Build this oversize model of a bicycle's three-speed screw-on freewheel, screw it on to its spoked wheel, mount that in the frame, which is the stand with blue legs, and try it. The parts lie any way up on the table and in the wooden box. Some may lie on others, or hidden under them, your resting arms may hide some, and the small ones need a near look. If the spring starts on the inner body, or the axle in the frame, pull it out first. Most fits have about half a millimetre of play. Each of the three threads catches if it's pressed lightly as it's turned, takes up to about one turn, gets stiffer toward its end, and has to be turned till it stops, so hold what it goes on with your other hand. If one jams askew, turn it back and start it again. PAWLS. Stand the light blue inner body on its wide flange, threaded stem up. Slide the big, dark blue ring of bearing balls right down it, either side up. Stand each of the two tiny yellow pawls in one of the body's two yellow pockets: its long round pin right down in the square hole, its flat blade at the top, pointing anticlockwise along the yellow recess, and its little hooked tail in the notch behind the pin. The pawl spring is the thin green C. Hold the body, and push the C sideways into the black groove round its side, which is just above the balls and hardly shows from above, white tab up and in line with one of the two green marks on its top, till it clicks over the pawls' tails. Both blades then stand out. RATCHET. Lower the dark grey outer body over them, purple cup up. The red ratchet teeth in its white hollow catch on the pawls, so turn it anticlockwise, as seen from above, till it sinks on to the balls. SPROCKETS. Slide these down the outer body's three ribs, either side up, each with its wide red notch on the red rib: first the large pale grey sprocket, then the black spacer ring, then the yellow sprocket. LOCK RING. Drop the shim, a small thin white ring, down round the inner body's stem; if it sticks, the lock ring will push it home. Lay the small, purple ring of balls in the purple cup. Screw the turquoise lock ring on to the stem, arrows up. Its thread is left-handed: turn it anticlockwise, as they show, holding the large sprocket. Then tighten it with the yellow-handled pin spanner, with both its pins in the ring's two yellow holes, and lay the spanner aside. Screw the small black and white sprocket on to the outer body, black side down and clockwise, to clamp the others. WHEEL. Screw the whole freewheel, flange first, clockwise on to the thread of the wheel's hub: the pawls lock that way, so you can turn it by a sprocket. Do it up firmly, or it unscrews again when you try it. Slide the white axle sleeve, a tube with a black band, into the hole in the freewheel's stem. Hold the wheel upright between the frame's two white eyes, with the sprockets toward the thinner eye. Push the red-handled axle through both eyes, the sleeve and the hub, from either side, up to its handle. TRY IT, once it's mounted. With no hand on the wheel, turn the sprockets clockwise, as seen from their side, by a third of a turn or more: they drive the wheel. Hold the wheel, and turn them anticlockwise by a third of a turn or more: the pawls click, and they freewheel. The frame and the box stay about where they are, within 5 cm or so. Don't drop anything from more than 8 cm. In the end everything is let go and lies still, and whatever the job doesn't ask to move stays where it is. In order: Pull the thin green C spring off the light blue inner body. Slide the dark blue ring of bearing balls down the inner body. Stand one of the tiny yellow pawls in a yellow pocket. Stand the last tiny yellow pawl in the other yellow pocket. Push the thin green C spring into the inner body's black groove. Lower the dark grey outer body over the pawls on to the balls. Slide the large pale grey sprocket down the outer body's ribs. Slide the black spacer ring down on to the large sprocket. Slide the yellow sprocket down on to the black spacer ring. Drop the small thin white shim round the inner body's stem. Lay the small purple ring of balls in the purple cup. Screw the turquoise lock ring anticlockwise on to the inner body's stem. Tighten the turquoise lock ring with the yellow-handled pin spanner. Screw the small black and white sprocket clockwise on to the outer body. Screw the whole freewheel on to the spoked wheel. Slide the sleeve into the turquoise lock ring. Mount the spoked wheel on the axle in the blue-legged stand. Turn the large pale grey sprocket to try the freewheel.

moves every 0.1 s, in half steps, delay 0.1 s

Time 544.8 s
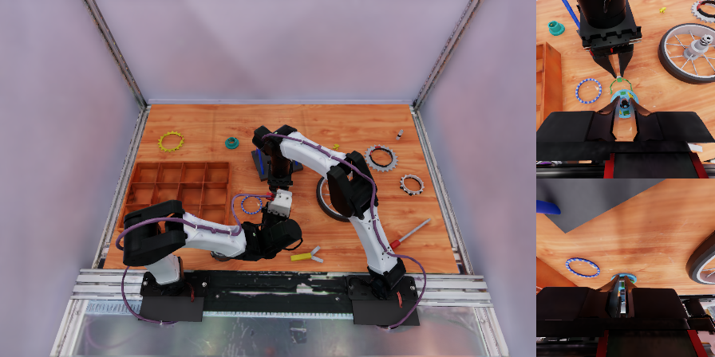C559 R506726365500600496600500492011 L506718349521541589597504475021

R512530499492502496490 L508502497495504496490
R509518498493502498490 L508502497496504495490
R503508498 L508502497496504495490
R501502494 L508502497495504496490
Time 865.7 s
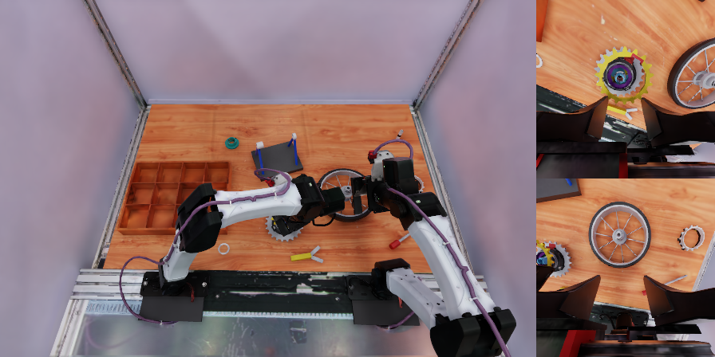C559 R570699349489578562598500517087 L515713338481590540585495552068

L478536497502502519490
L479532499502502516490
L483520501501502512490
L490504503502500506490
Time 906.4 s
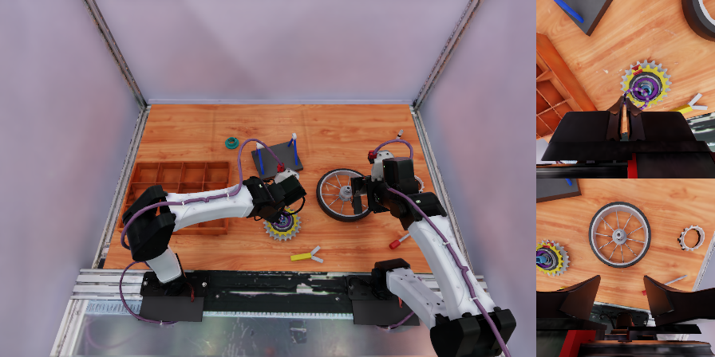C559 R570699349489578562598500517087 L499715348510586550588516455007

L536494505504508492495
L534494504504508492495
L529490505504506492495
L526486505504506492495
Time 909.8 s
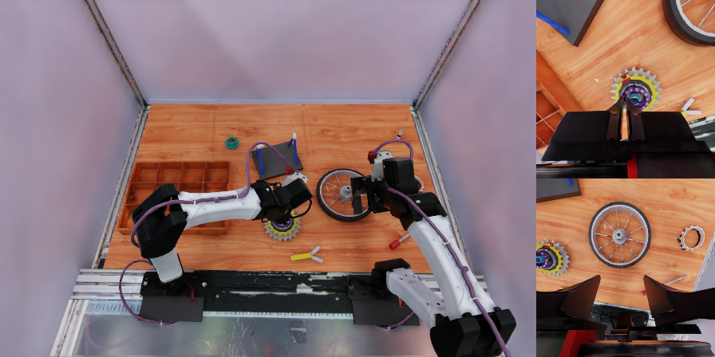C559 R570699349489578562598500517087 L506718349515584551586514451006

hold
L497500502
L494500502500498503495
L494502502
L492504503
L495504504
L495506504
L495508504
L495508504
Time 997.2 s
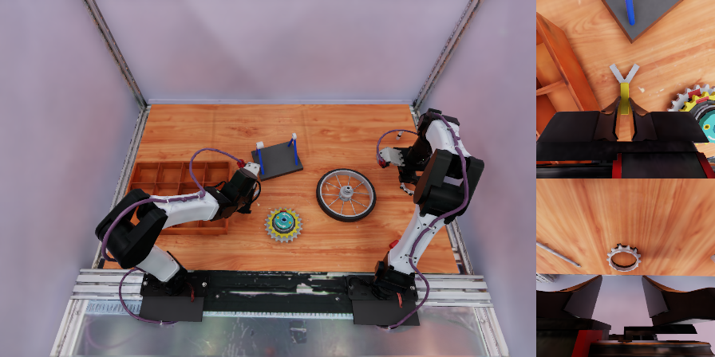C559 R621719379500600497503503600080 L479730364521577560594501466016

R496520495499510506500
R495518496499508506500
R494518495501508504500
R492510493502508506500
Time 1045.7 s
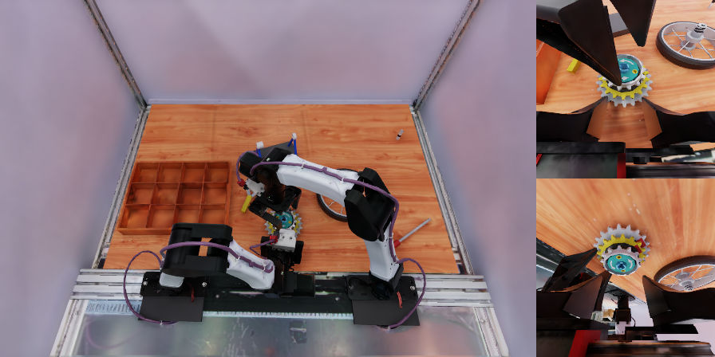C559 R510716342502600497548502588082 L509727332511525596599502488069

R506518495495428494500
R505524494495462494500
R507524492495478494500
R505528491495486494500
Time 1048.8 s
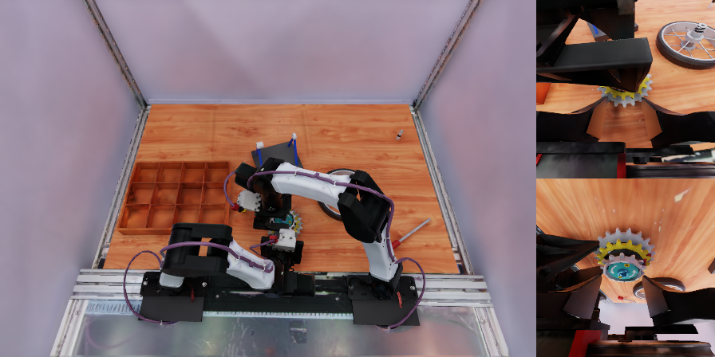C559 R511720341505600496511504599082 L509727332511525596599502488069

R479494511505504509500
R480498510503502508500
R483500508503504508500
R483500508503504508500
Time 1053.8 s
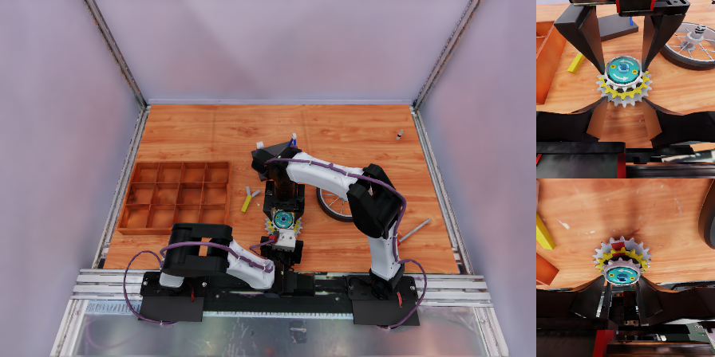C559 R509721343502600498599498489068 L508727332511524596599502488069

R500500500500500500490
R500500500500500500490
hold
hold
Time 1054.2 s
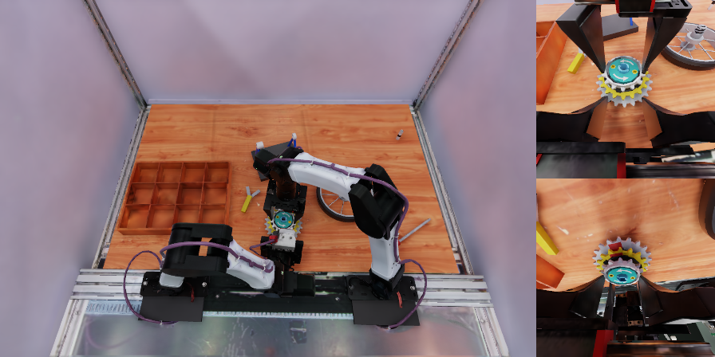C559 R509721344502600498598498482068 L508727332511524596599502488069

hold
R502500499500498503490
R504504499499498506490
R503506498499510506490
R503510498499522506490
R502510496499532506490
R502510496498542504490
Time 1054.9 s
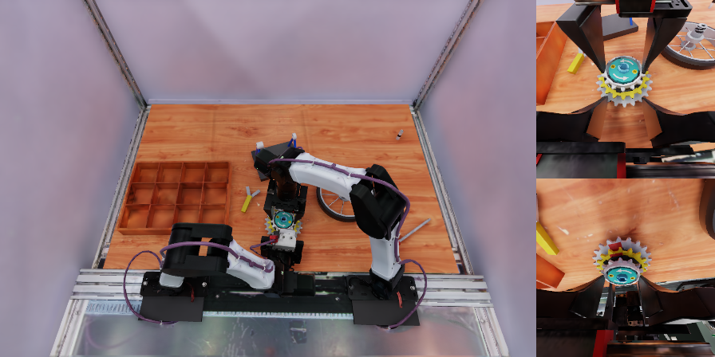C559 R509721344501600499598499480068 L508727332511525596599502488069

R499510496498546504490
R499510496497550502490
R499510496497550502490
R499512496497552502490
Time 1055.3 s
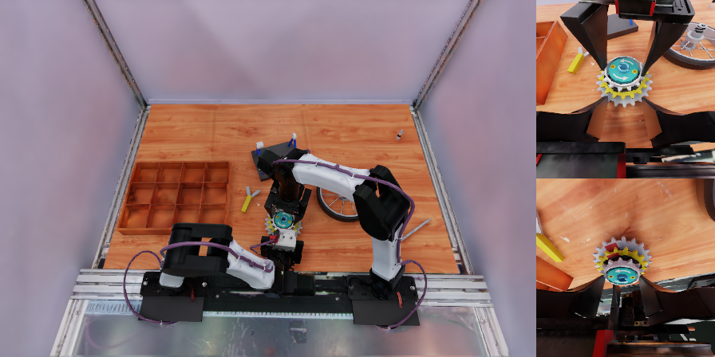C559 R510721344500600499594500465068 L508727332511525596599502488069

R499512496497552502490
R499512498497554502490
R499512498497554502490
R499512498497554502490
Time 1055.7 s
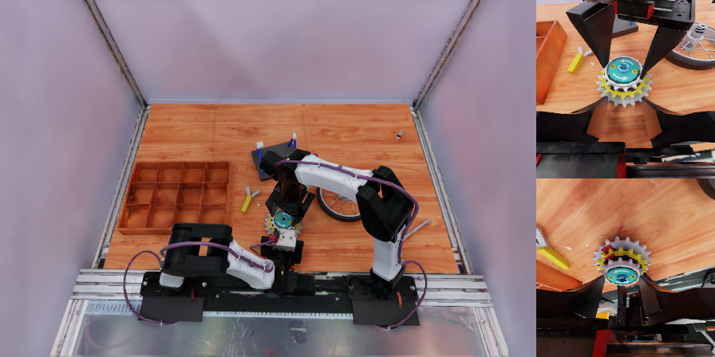C559 R510722343500600499586499449068 L509727332511525596599502488069

R498512497498556504490
R496512498497556502490
R497512500497558502490
R497514500497558502490
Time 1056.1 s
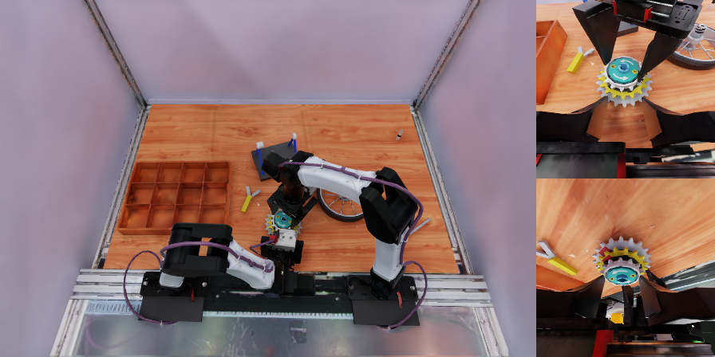C559 R510722343500600500576500435068 L509727332511525596599502488069

R497514500497560502490
R496514501497562502490
R496514501497562502490
R496514501497562502490
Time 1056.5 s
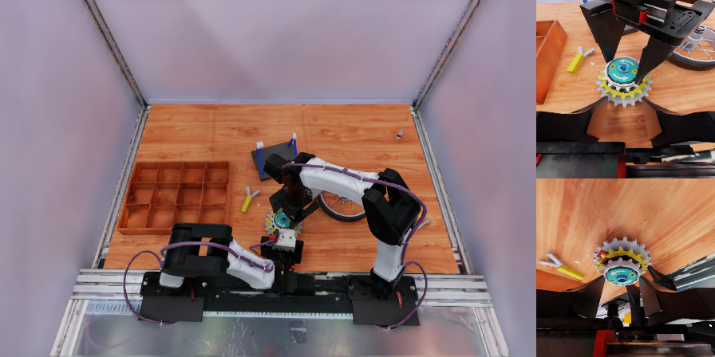C559 R510722343500600499564499423068 L509727332511524596599501488069

R500500500500500500490
R500500500500500500490
hold
hold
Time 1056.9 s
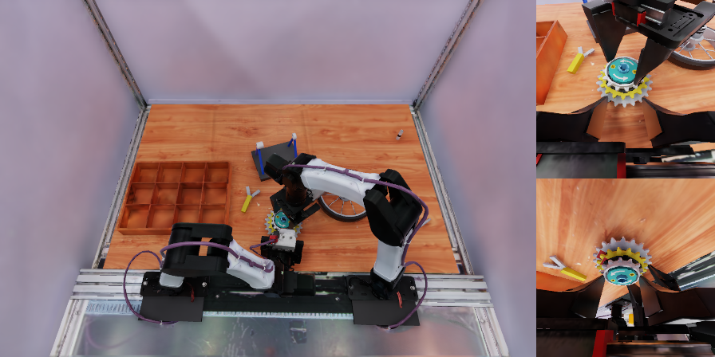C559 R510722343500600500561500420069 L509727332511525596599502488069

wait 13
R500472500
R500446500
R500420500
R500398497 L498504497
R508394497500498503490 L500514493491504505516
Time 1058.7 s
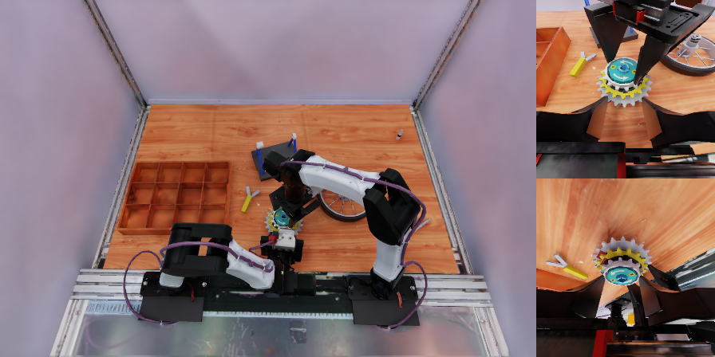C559 R511718344503600500562499421069 L509723333510518598599499490069

R513394497498494507490 L497532490486506508516
R531412504498480507490 L493536478480506513515
R559440508496466505490 L490510477489504511500
R588466506494452499490 L493472478
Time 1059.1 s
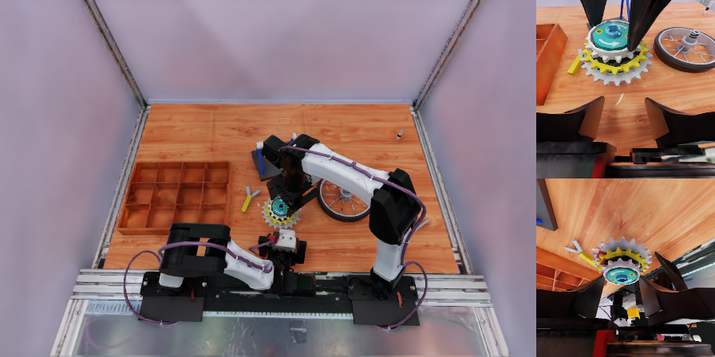C559 R509707348499600503565503424068 L509725331512524596599501487084

R595472505495444496490 L496448478
R588472503497440500490 L486424478502496493500
R580472499498440501490 L471406479504496492500
R564472491497448502490 L468408484504494492500
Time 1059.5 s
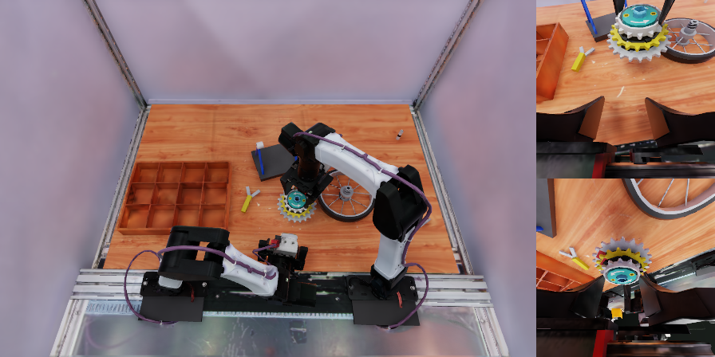C559 R521706354501600500580500440068 L508722326513527595599505485084

R562472492497450502490 L463400485505494491500
R562472492497450502490 L461400485505494494500
R557472492497456502490 L460408488506496495500
R558472496500458503490 L487432520503488488489
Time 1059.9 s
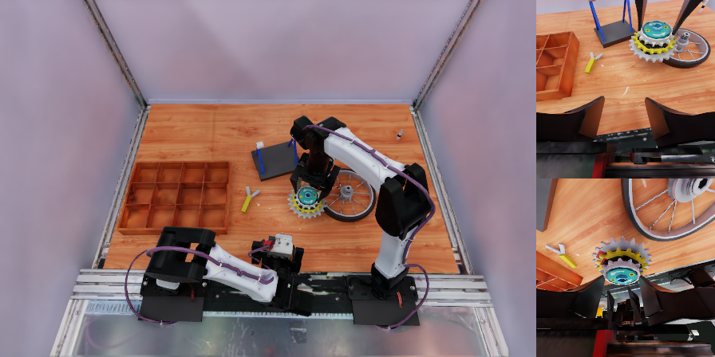C559 R529706357500600499591499458068 L504712322512527595599504486084

R556472497500458503490 L515458552503480480489
R554472499500456503490 L539480574499476476492
R556470500500456503490 L555492584499472473488
R557472502498456504490 L565502581499474476489
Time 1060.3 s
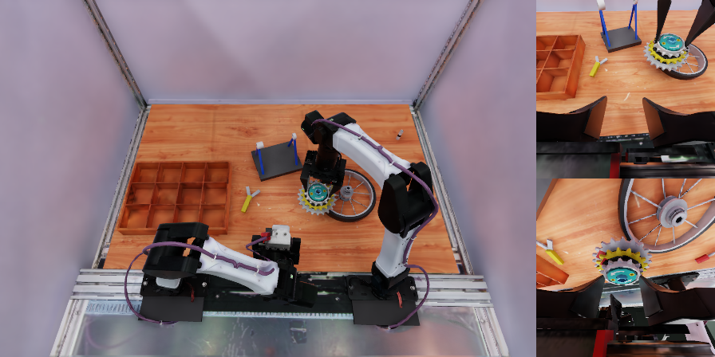C559 R537705360500600499597500475068 L505707327505528596600498495072

R556474500497456502490 L571506576499478476492
R556478500497456502490 L568504579499478476488
R554480499496454501490 L565500581499476473488
R554484499496454501490 L568498582499476473491
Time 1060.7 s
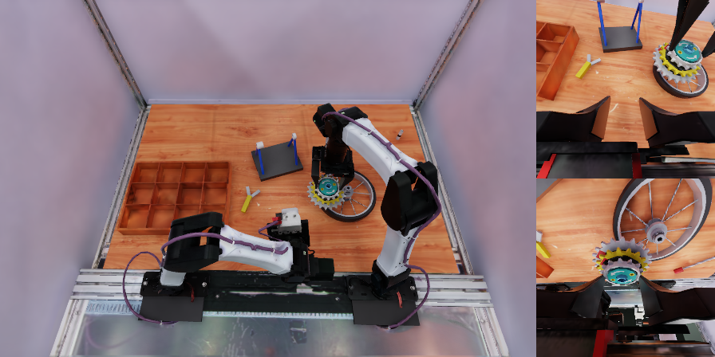C559 R545704363499600500600501494068 L513711338496532595599489508056

R553486500493454500490 L566502583501474474491
R554488501493456500490 L561504582501474474491
R553490500492456499490 L558502582501474474494
R554492501492454499490 L553502583500472477500
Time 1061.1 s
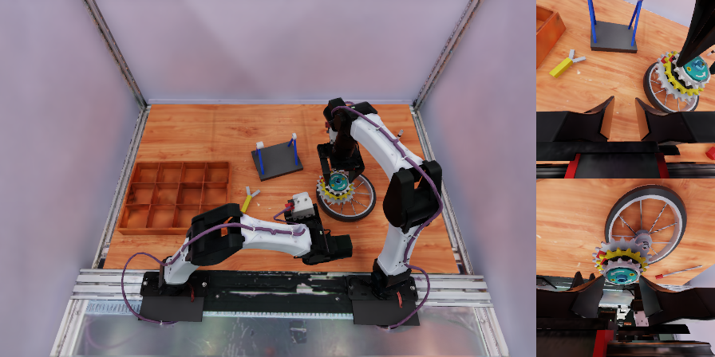C559 R552703367498600501599502513068 L524714348488535593596479520043

R556490500492454499490 L551502582500472477500
R553490500493456500490 L544502577501474482500
R554490501493456500490 L538506562501480489500
R550490499493456500490 L531504547502486493500
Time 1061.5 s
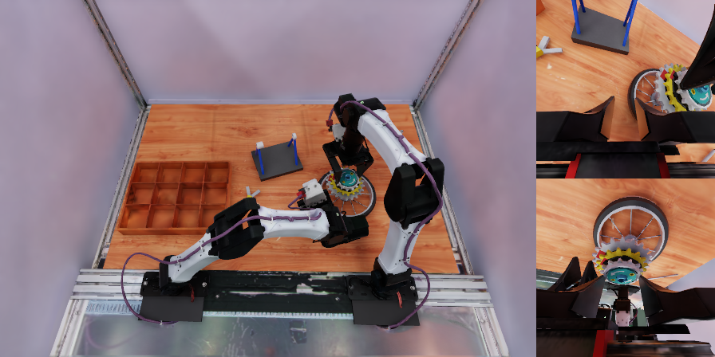C559 R560703370498600500595502532068 L535717359482539590590470532043

R544490499493460500490 L530502535505490496500
R535492493493468500490 L518498529504494499500
R530490490493470500490 L505490526506494501500
R527490489493474500490 L493486523506494501500
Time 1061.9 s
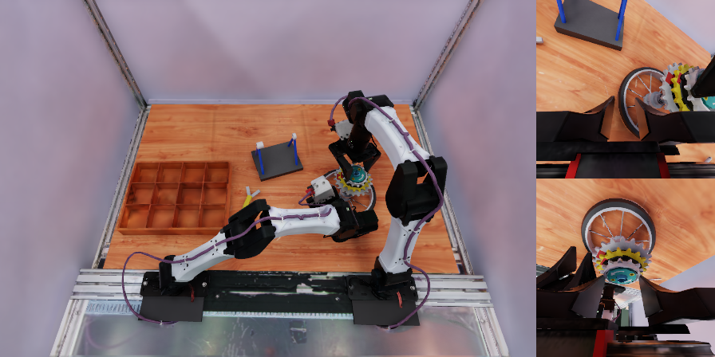C559 R566702373498600500588502547068 L541720362480541589588468534043

R524490489493476500490 L490482523507494500500
R524492489491480502490 L490482523507494500500
R523492487491482502490 L490484523506494498500
R520492487491484502490 L490484523506494498500
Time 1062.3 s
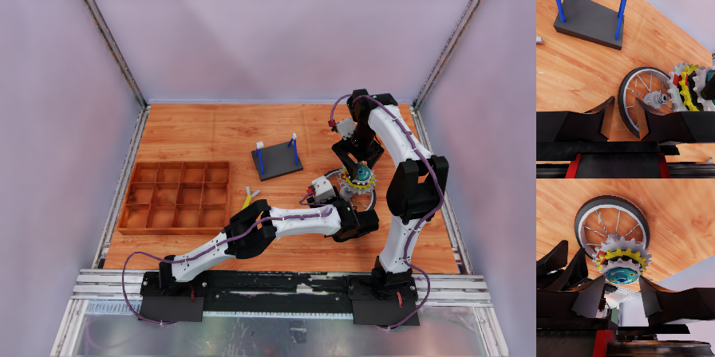C559 R570702375498600499583502556068 L541720362480541589589469534043

R520490487493484500490 L491484522506494498500
R515490483493486500490 L494486515506496498500
R509490483493490500490 L499488508506498498500
R507492480493494500490 L501494502
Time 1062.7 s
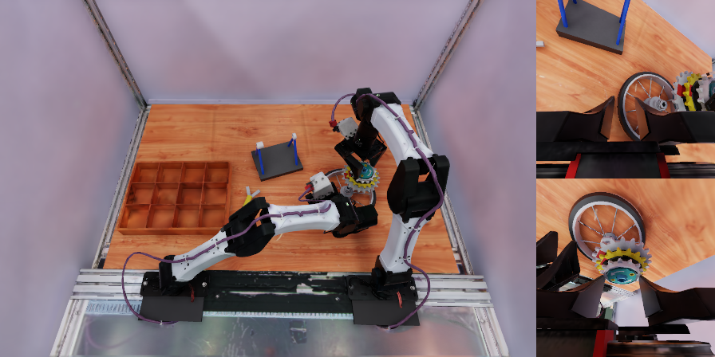C559 R572702376498600499579502561068 L540718365478541588587468536043

R504492479493498500490 L500494500
R504492479493500500490 L500496500
R504492479493500500490
R503492480493500500490
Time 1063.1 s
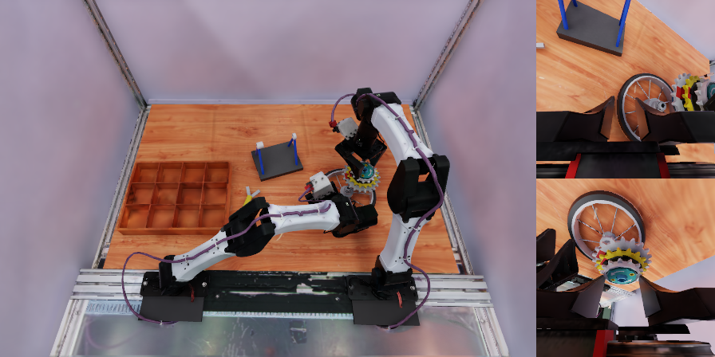C559 R572702376498600499578502563068 L540718365478540589587467536043

R502492486
R500494490
R499494496
hold
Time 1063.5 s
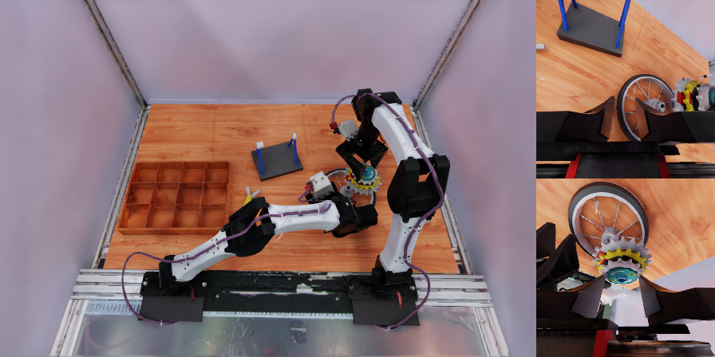C559 R573702374498600495578504563068 L540717365478539589587467536043

hold
hold
hold
hold
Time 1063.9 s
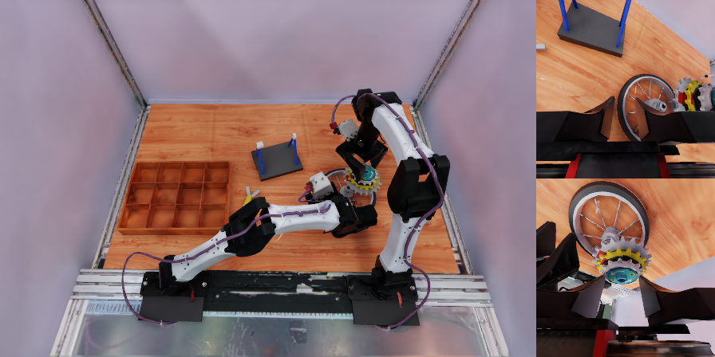C559 R573702374498600495578505563068 L539718365478539589588468536043

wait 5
L504502499500504500500
L510506497500506500500
L514506499500508500500
L516496501500508497500
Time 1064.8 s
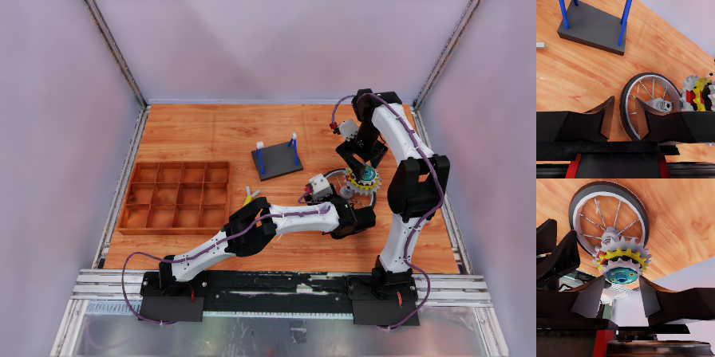C559 R573701374498600495578505563068 L539721365478539589588469536043

L514498499500506497500
L512492499
L513488500501502494500
L512492499
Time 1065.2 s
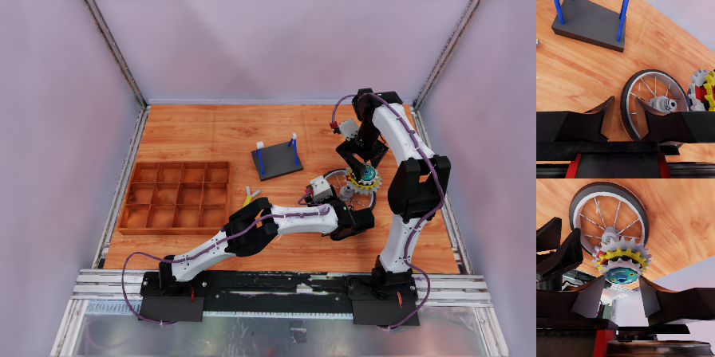C559 R573701374498600496578504563068 L540723365479539590589470534043

L510494500
L509500498
L509508498
L506510498
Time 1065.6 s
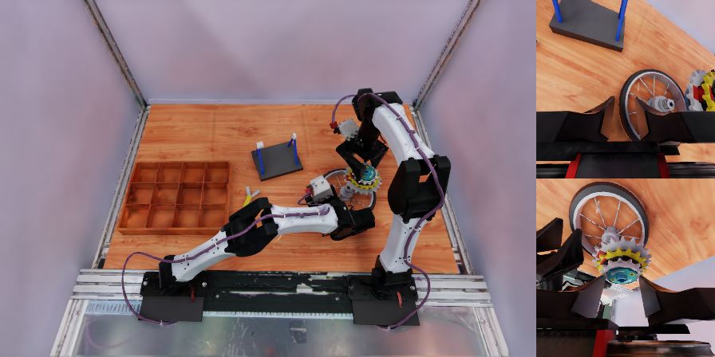C559 R573701374498600496578504563068 L540723365479539590589469534043

L506514498
L506518498
L506516498
L503522498
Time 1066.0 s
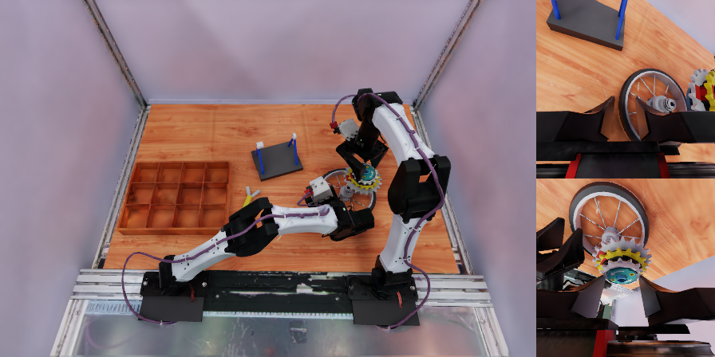C559 R573701374498600496578504563068 L540724365480539590588468534043

L503526498
L503526498
L505520496
L503518498
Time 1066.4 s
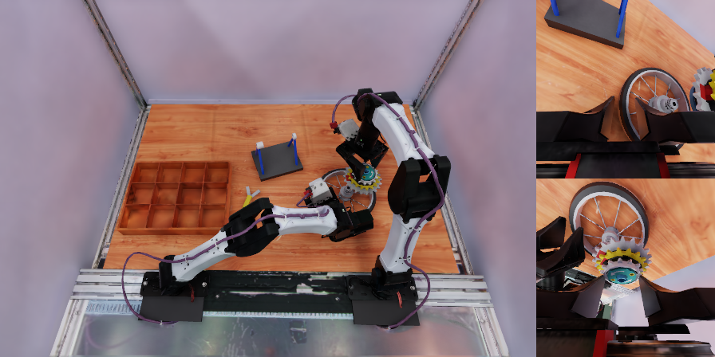C559 R573701374498600496578504563068 L540726365480539590588467534043

L503518498
L502518496
L502516496
L502514496
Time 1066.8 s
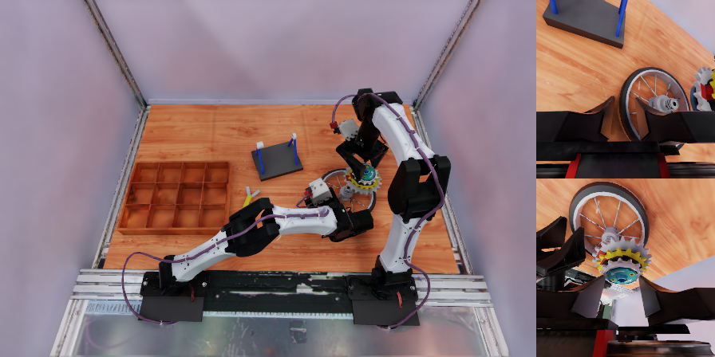C559 R573701374498600496578504563068 L541726365480539590588467534043

L503510498
L503504498
hold
L503498498
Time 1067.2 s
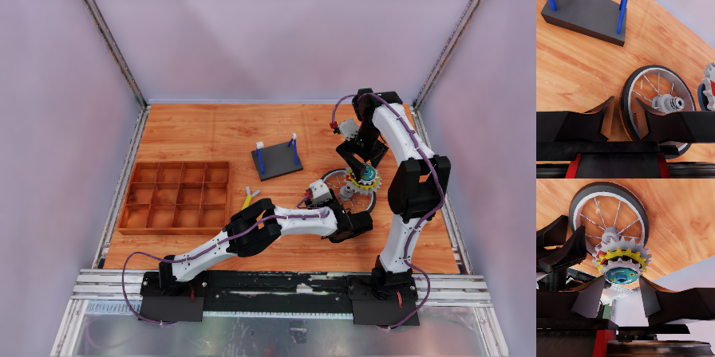C559 R573701374498600496578504563068 L540728365480539590589468534043

L503496498
L503496498
L502498499
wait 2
L500498500499500498495
L500498500499500498495
L500498500500500500491
